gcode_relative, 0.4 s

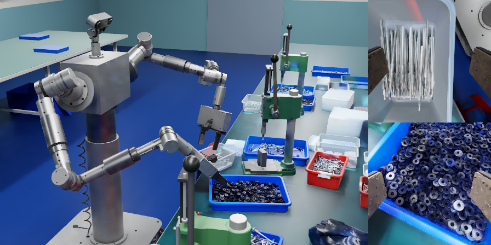R 655 -241 94, 53 46 -71, 65 -76 -1, 78. L 535 34 102, -14 -27 -95, -89 46 0, 78. Base. Camera 1009 -1708 863, -30 89 -34, 95 32 0

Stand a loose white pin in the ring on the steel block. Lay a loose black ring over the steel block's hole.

M100 (base) 19.1 2.8 0.3
